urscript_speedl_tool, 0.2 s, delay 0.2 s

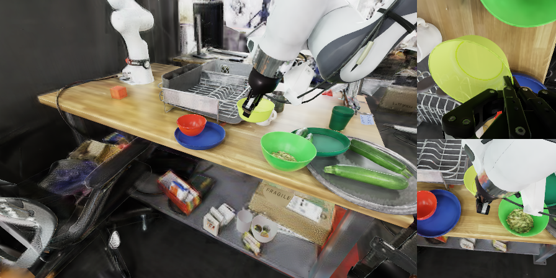R 125 268 559, -13 91 40, -51 28 -81, 4. Camera 404, 1 55 84, 100 -2 0

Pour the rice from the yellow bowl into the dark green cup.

speedl(in_tool([0.035, 0.026, 0.094, 0.00, 0.00, -0.02]), a=5)
rq_move(255)
